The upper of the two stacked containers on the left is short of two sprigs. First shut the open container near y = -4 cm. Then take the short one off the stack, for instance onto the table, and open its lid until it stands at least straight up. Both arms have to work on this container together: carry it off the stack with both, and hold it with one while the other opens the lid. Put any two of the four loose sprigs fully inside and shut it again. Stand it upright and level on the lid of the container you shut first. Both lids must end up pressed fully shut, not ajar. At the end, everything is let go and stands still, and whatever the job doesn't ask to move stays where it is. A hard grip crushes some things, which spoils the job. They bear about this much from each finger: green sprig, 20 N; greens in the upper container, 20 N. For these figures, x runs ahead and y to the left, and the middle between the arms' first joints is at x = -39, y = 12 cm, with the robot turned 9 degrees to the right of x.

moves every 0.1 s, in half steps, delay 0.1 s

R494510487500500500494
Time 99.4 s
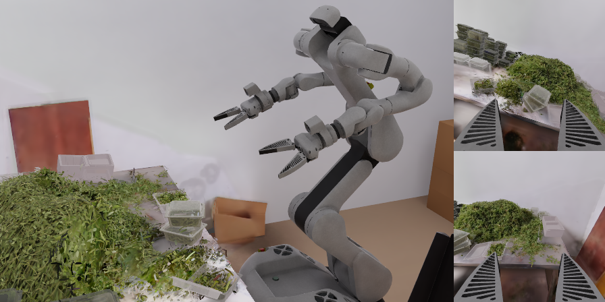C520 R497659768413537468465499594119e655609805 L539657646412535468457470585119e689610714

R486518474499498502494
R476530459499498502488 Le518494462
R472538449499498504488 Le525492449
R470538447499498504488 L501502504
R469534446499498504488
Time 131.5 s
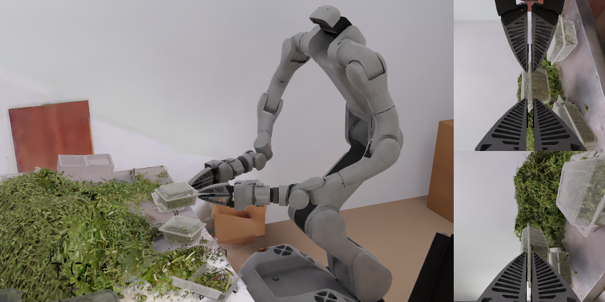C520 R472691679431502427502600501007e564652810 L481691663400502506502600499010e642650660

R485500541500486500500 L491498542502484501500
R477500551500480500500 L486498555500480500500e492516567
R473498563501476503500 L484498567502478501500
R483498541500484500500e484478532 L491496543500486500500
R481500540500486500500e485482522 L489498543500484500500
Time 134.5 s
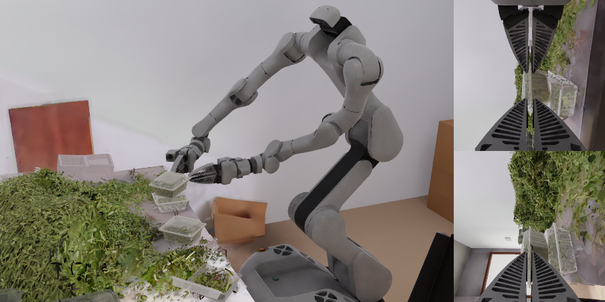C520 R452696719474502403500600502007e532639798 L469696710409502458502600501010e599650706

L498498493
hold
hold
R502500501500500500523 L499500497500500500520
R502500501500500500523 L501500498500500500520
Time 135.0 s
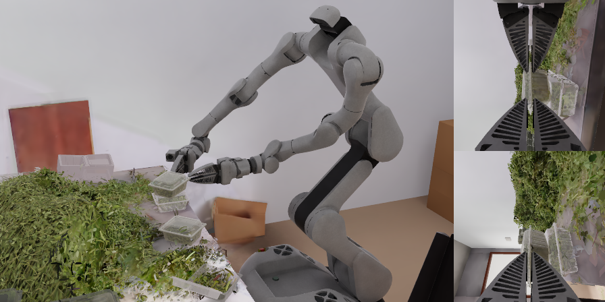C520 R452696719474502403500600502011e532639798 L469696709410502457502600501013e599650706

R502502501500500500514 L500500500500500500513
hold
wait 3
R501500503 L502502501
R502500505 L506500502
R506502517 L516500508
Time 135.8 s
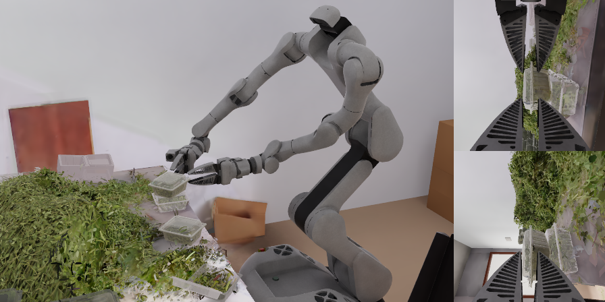C520 R452696719474502403500600502029e533639799 L469696709410502457502600501028e600650705

R509500529 L528498512e514506497
R512502532505500508500 L531488514508498495500e532512488
R514504531509500516500e528484621 L530480505514496490500
R511506528515504524500e537480620 L523468500524496485500
R511508521518504532500 L518462498530496481500
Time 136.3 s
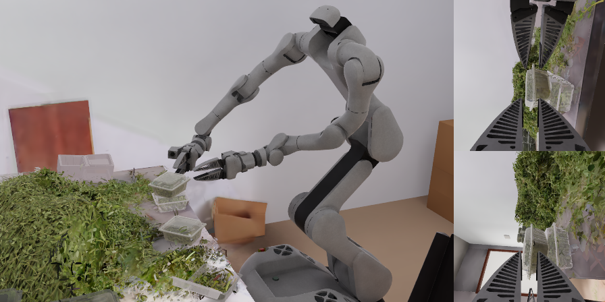C520 R454695724474504404489599507029e536637814 L475693713410513458509599512028e605652703

R513510516519502535500 L509454493534496483500
R513510511519502535500 L503458491534496483500
R510506508519502537500 L484462486534496483500
R510506508519502537500 L470468483532496482500e477494504
R508504507519502537500 L456470480532496482500e471490515
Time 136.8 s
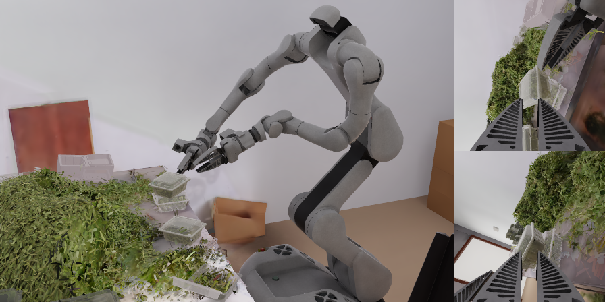C520 R457697726471510405461590521029e543633829 L475686712416539462524589538028e605653699

R508504507517502536500 L451482495537498481500
R507504505517504536540 L444478490536498483500
R506504502517504534540 L441472487534496483500
R506502496517502534540 L443472488534496483540
R503504492519502537540e523508508 L445474488533498484540
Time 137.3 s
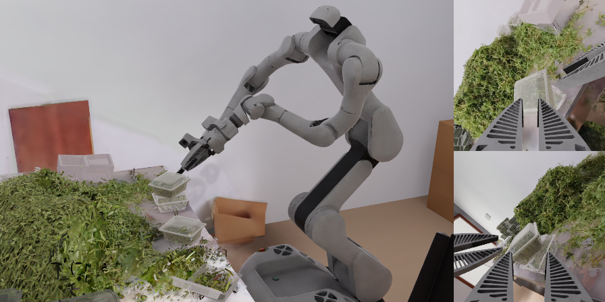C520 R459698726465515407436568535070e548631835 L464684708428565476538566565037e592649699

R502506488517502536540e523512502 L450482490531498484540
R507510488516504533527 L455490494532498482540
R506506483517504534512 L458492498534498483540
R502502484517502534500 L461492496534498483526
R501502485516502533500 L465494498530500483512e429452451
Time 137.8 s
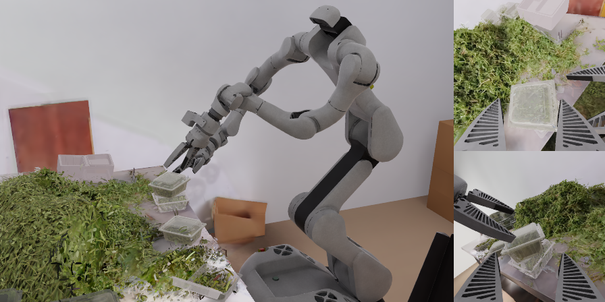C520 R460699723459518411419537545118e552633836 L454684706441581496544536582112e575641694

R498500487512502530500 L468494499526500486500e434452446
R499502491510502521500 L475494480517496489500
R498502493507502515500 L480496484514498490500
R500502494507502515500 L485498495514498490500
R500502494506502513500 L486498491512498491500
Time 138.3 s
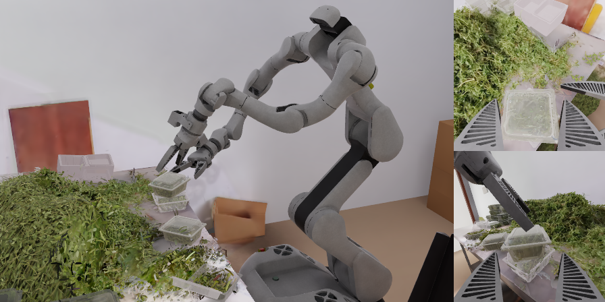C520 R460699720454517413413514548118e553634835 L449684706451586514547513587118e562631685

R499504496506502513500 L487500489511498493500
R499504497505502510500 L489500490508498495500
R499504497505502510500 L489500494508500496500
R499504496507502511500 L488498498510500495500e480474467
R501502498504500506500 L491498497505500498500e485480471
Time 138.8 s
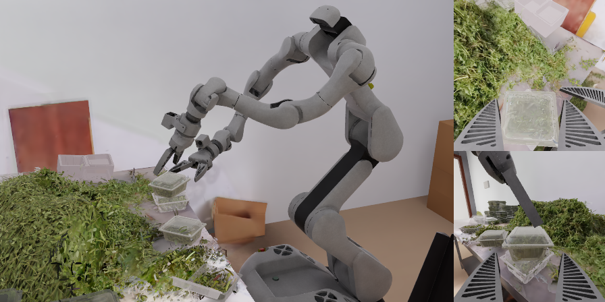C520 R460700719452516414413502549118e553635834 L447685706456587523547501588119e558626680

L493498478
Re508506496 L499500491
Re508508496
R507510498
hold
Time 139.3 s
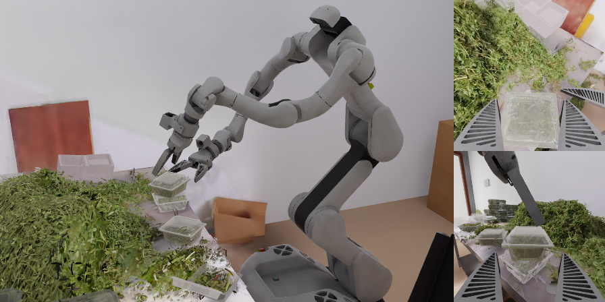C520 R460700719451517414413500549118e554636834 L446685705457587523546500589119e556624677

R496498499
hold
hold
hold
hold
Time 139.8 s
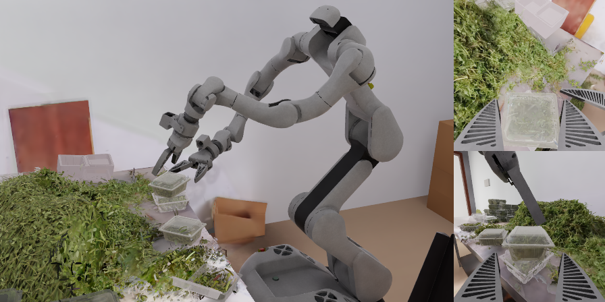C520 R460700719451517414413500549118e554636834 L445684705456587523546500589119e556624677

R497504490500502500500 L499510502
R492506480500504500500 L499518502500502500500
R486506474 L501526504
R482502472 L501528503501504498500e500500483
R483498481499504502500 L501520504e497494478
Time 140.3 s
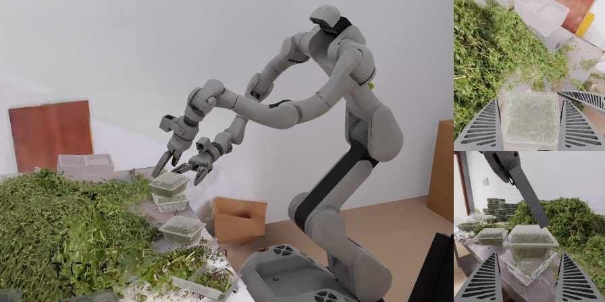C520 R460702715451517415414500550118e554638832 L446688706457587524547499588119e557625677

R484498486 L497514486
R486500486 L497512490
R486500486 L499512497
R488498487 L500510500
R491498490 L501508503e501498485
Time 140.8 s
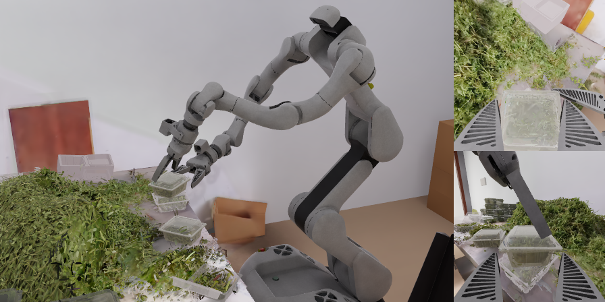C520 R457702711449517416414500552118e553640828 L445691705457587524548500588119e557624675

R491498490 L499508502e500498483
R491500490 L496506488
R491500490 L496506494
R493498491 L498506499
R496498494500500500495 L499504502500502500494
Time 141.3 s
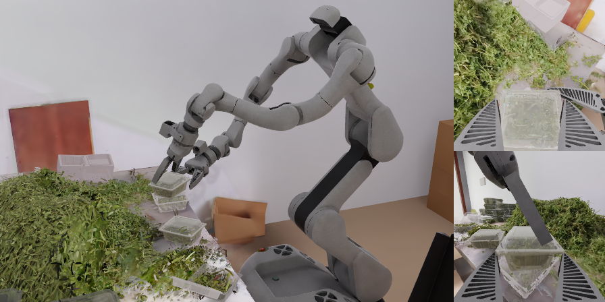C520 R456703709449517416415500552118e552641826 L445693705457587524548500588119e557624673

R496498499500500500495 L499502502500502500494
R498498499500500500494 L500502500500500500488
R498498499500500500494 L500502500500500500488
R496496499500500500494 L500500500500500500488
R496496501499500502494 L500500500500500500488
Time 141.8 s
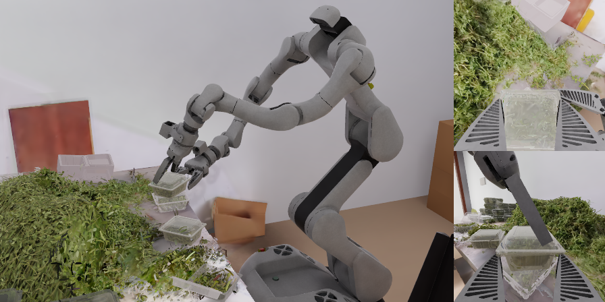C520 R456703708449517416414500552107e552641826 L445693705457587524548500588105e557624673

R497498501500500500494 L500500500500500500494
R500498500500500500494 L500500500500500500494
R498498499500500500494 L500500500500500500494
R498498499499500502495 L500500500500500500504
R498498499499500502495
